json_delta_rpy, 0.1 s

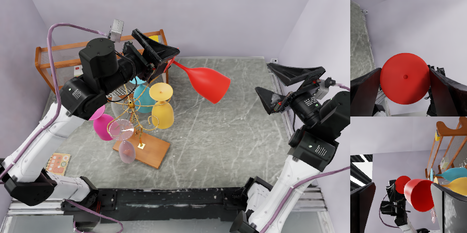R 215 -261 470, 92 40 0, -1 3 -100, 89. L 271 1 488, 71 -70 -7, -22 -32 92, 75. Camera -189 -3 949, 51 -2 -86, -1 -100 2

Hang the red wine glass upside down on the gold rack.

{"right": {"position": {"x": -2.3, "y": -0.5, "z": 0.8}, "rotation": {"roll": -0.1, "pitch": -0.3, "yaw": -0.1}, "grip": 1.00}, "left": {"position": {"x": -6.1, "y": -2.5, "z": -4.8}, "rotation": {"roll": 3.5, "pitch": -1.5, "yaw": -1.3}, "grip": 0.68}}
